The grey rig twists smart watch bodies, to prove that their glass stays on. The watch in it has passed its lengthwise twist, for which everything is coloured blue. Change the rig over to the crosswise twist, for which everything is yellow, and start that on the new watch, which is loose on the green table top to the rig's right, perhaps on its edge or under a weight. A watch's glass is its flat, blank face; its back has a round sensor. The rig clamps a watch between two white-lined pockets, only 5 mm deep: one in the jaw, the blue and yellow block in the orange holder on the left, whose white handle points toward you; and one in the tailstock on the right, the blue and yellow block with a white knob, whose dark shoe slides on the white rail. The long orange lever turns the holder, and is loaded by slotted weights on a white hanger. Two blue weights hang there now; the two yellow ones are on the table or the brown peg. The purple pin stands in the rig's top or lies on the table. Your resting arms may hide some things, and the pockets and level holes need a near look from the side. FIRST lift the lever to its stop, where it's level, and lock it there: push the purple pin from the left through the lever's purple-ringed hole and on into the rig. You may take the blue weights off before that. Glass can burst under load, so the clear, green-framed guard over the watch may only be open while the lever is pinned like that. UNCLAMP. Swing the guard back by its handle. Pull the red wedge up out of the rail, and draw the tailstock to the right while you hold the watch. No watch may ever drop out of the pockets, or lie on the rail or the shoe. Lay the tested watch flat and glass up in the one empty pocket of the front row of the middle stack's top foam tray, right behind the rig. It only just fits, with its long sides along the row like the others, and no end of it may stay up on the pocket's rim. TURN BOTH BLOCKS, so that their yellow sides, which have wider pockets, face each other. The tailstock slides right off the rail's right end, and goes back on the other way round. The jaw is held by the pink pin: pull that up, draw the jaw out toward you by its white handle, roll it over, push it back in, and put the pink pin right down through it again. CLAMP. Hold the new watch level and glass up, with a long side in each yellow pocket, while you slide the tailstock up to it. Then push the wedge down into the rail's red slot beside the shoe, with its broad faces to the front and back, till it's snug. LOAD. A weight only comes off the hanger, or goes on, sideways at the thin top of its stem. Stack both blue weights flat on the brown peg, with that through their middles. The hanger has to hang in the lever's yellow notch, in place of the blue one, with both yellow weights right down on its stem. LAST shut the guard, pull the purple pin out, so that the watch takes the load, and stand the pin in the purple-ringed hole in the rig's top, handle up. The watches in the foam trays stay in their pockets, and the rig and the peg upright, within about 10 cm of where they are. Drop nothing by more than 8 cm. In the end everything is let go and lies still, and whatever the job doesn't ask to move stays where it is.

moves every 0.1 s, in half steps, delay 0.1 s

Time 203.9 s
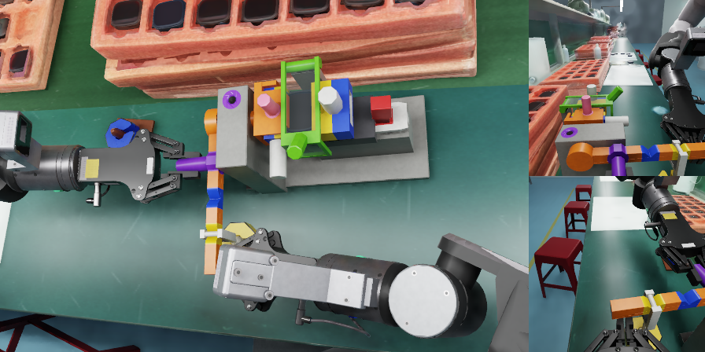C566 R435646265408535517518501598001e563599215 L430642294597524499499500400017e328575244

L456498501
L446498500
L441486509503500506490
L440474519503502512490
